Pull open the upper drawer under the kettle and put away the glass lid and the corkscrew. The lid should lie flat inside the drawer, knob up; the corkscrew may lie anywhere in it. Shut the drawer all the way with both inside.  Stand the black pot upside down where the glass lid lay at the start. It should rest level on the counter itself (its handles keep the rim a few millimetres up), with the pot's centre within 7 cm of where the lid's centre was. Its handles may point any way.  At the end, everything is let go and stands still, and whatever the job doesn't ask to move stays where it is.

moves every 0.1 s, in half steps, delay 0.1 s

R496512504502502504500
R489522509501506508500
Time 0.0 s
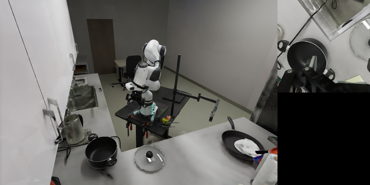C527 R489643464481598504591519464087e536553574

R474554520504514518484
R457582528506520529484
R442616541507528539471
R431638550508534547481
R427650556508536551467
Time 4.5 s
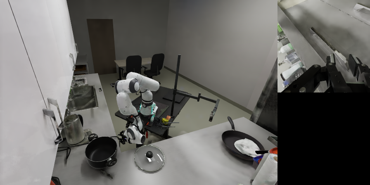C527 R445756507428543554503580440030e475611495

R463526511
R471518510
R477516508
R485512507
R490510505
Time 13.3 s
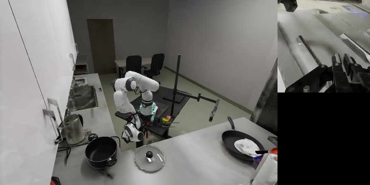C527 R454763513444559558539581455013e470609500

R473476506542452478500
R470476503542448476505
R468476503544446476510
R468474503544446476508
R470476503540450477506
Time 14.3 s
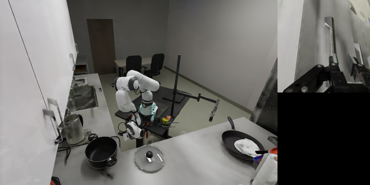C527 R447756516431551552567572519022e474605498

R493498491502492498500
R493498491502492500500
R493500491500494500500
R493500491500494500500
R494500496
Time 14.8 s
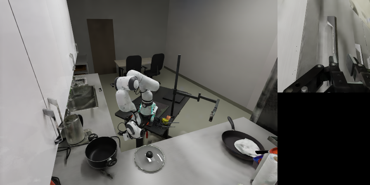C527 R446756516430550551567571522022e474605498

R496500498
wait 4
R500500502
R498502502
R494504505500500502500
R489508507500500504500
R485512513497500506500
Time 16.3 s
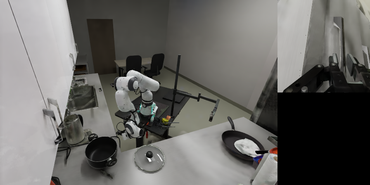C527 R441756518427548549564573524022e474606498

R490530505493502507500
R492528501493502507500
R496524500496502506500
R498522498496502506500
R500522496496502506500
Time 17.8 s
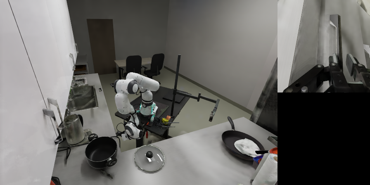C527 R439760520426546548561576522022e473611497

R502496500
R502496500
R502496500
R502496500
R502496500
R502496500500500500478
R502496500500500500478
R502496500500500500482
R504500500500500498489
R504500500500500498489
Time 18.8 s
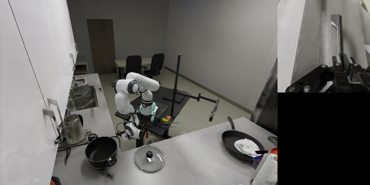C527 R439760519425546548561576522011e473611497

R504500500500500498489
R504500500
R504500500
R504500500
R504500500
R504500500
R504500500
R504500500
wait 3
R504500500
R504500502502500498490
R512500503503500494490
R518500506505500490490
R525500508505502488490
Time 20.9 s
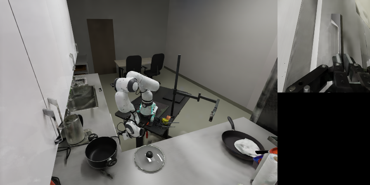C527 R444760521430552549568568526011e473608498

R543500516510504473490
R545500516510504473490
R549500518510504475490
R500500500500500500490
R500500500500500500490
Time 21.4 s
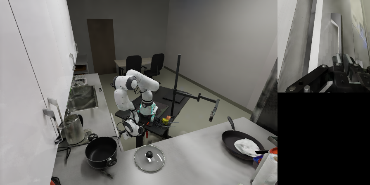C527 R448760523436558551576558529010e471605501

R496500498
R496500498
R496500498500500502490
R496500498500500498490
R498500500501500492490
R500500500501500484490
R506498503504500478490
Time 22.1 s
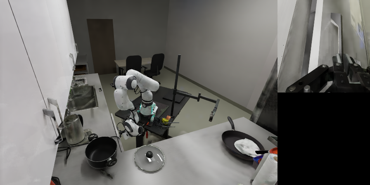C527 R448760523437559551577557529010e471604501

R510498503504500474490
R517498508504500476490
R525498510504502478490
R531498511504502482490
R533498513503502486490
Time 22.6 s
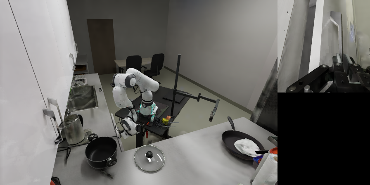C527 R450760523444565551583547531010e470601504

R531498513503502488490
R525498510503502490491
R517498508503502492491
R512498505503504494491
R506498503
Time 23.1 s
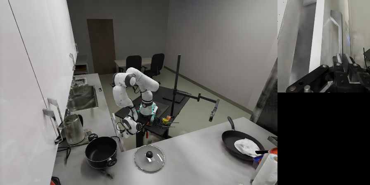C527 R453760524447567551584543532010e470600505

R504498502
R504498502502504496514
R504498502502504498507
R502498502502502498507
R496498502
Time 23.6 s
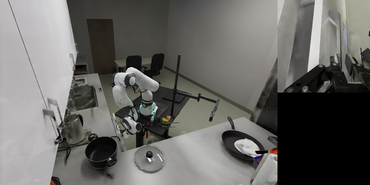C527 R455760524449568552586541531019e469599506

R490500503
R492502503
R494502503
R494502501
R494502501
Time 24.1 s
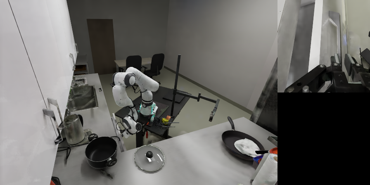C527 R455759525449568552586541531016e469599506

R494502501
R494502501
R494502501
R496502500
R496504498
R498504498
R498504496
R498504496
R498504496
R498504498
R500504498
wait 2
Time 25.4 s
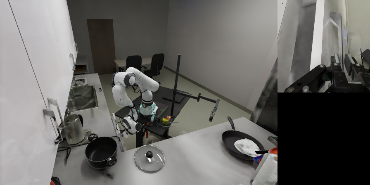C527 R454759525449568552586541531016e469599506

hold
hold
hold
hold
hold
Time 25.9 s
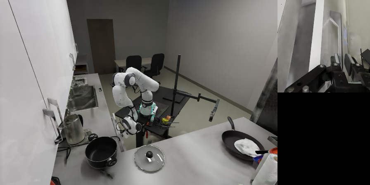C527 R454760525448568552586541532016e469599506

hold
R502494496
R507490493
R516474481
R527456470
R533412447
R534370429
R537364399493498491509
R536370381483492485509
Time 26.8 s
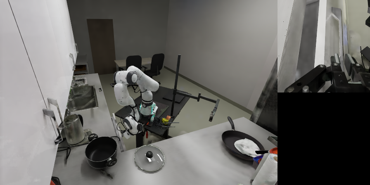C527 R458753516449568552586541531017e473593506

R538404363474488476514
R543436351467486467508
R542460359465486465506
R540474365467488465500
R527482398474490470500
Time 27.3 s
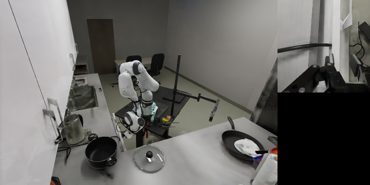C527 R465740487455583534588535532033e481579512

R521486423482494476500
R512488457489498483500
R510490479495500490500
R509490491497500492500
R508492495499500494500
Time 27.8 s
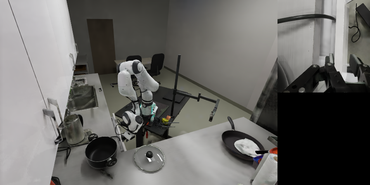C527 R467739475462589524590530533033e481578514

R508492497499500494500
R506492497499502494500
R504492498499502494500
R502492500
R500492502
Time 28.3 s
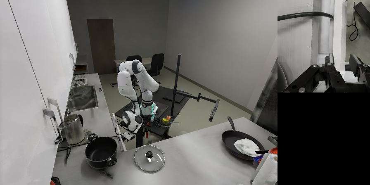C527 R468739475464590524591528532033e480578514

R500494502
R502496504
R504496504
R503498506
R504498504
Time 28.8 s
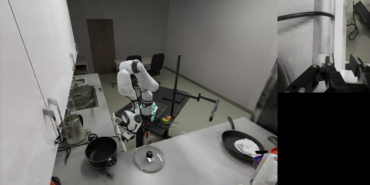C527 R467738474465591523591527532033e480577515

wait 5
R498506500
R496512502
R489530507
R483548513
R475570516
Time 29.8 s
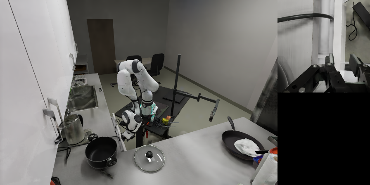C527 R467738475465591524591527532033e480577515

R470590518
R471592510
R472590504
R476580498
R478572494
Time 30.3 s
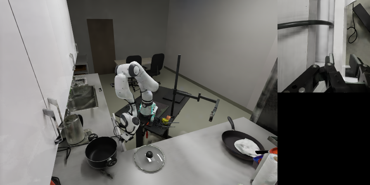C527 R464748481466591524591526532033e475584512

R483560492
R485550491
R487538489
R489532489
R493526491
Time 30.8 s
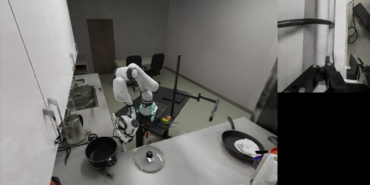C527 R462754481466591525591526532033e472589510

R495526492
R502524496
R510524499
R522524506
R531524511
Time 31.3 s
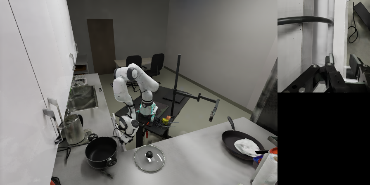C527 R463754481466591524591526532033e473589510

R539522515
R552520521
R558520523
R560520525
R554520523
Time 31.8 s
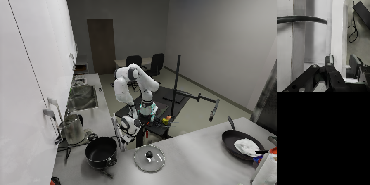C527 R467754482464591523591527532033e474589509

R548520520
R541518518
R535518515
R529516515
R527516512
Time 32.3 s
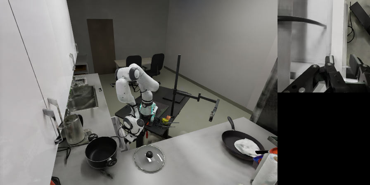C527 R472755484465591524591527532033e476589507

R525516512
R523516512
R521516510
R519514510
R519514510
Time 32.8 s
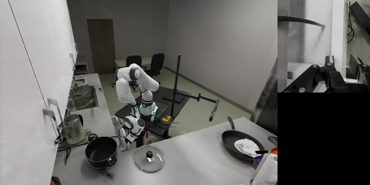C527 R474755484465591524591527532033e476589507

R517514510
R517514510
R515514509
R511514507
R506512504
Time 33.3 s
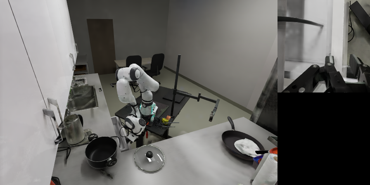C527 R476755485464591523591528532033e477589506

R500510502
R496508502
R494506499
R494506497
R492506497
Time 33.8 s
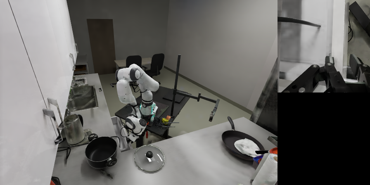C527 R477756486464591523591527532033e477589506

R492504497
R494504497
R494502497
R494500497
R494498497
R496496498
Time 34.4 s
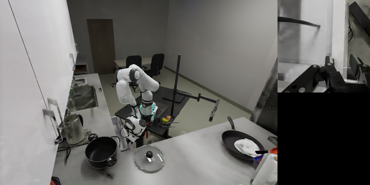C527 R477757486465591524591527532033e476590506

R496494496
R496494496
R497490494
R499484492
R503466488
R506450482
R512416479
R516384479
R521354486
R523336490
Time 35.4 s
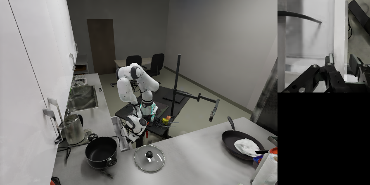C527 R478750481466591523592526530033e479585508

R535330489513476507500
R545330486525456512500
R560342475536434519500
R574356462542420524500
R580378453546414530523
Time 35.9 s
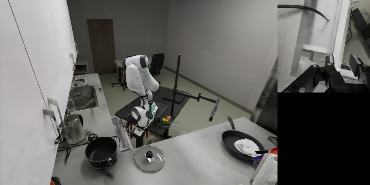C527 R487725473459588524583525551033e494568516

R583396445547414534523
R582424433547416540532
R585444425545418542522
R590476413540418546513
R594504406538420549500
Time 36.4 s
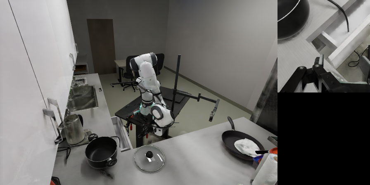C527 R503709462429569513537520591066e510567512

R605528401532422553500
R615544397525426556500
R615552401519434554500
R610552407514440551500
R585540427511456541500
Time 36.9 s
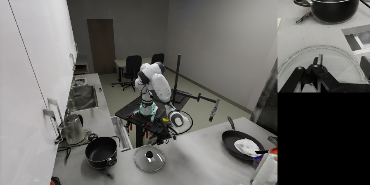C527 R523713445412544481483509598068e525583494

R561526443507470533500
R531508463504484522500
R514496473503492514500
R506488480501498510500
R503484486501498508500
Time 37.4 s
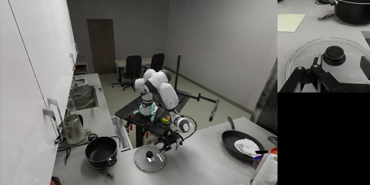C527 R532720438411532467466503594068e535596487

R505484488501498506500
R505484492501498506500
R506486495
R504490496
R504494498
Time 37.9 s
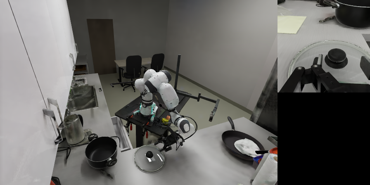C527 R532718437411530467465501594068e536596487

hold
hold
R496500502
R498500502
hold
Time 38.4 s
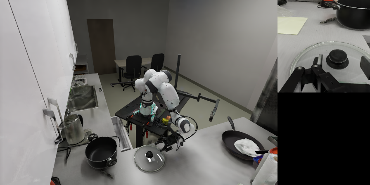C527 R533718436411529466465501594068e537597488

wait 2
R494504501
R490508501
R474522498
R460536493502504498500
R451548490
R447556485
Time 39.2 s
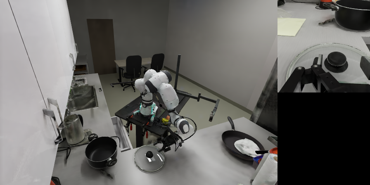C527 R529719436410528467466500594068e536597487

R451552482
R458548480
R465540481
R471534481
R479530486499498494500
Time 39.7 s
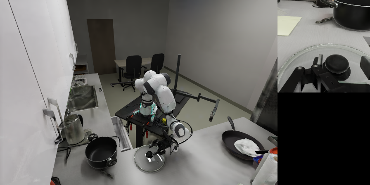C527 R520724434409528469468499595068e534600485

R485526489499498494500
R493524491499498494500
R499522494499498494500
R501520494501498494500
R500520496501496494500
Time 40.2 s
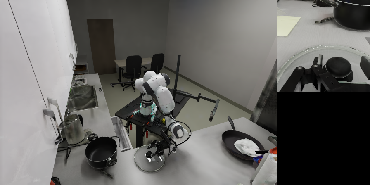C527 R518725433409528469468499595068e533601485

R500520496
R498518498
R498512500
R500506500
hold
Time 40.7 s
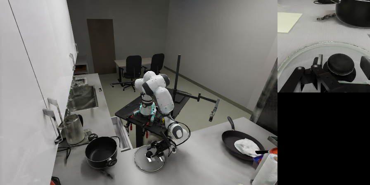C527 R517728432410530468466499594068e532602484

R504498500
R504498502
R502498502
hold
hold
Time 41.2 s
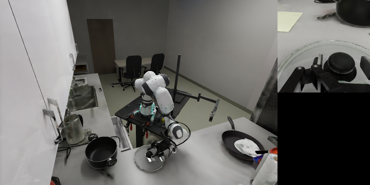C527 R518728432410530468466500594068e531602484

hold
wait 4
R500498502500500502460
R500498502500500502460
R500498502500500502460
R500498502500500502460
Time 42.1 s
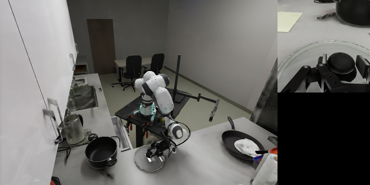C527 R518728432410530468466500594050e531602484

R500498502500500502460
R500498502500500502460
R500498502500500502460
hold
hold
hold
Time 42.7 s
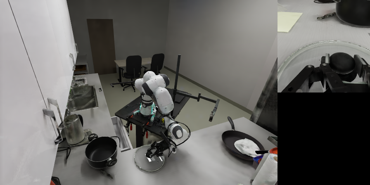C527 R518728432410530468466500594046e531602484

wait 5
R500490500
R500482500
R500460500
R500438500
R487410507502506496490
R471388514505510490490
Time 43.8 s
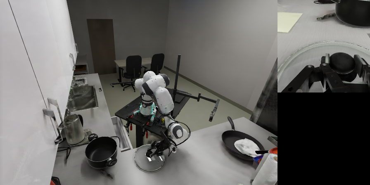C527 R518727433410530468466500594046e530600485

R441380531514522479490
R414382547523530468490
R393388559528536460490
R384390566530538456490
R383396572530536454490
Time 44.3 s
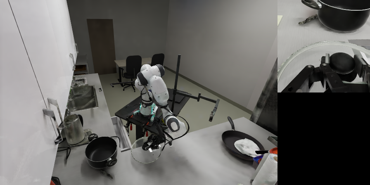C527 R507713440411545488483494598046e521583495

R391400577528536454490
R398410584526534456490
R404420588524534456490
R408432594522526458490
R409442597518518457490
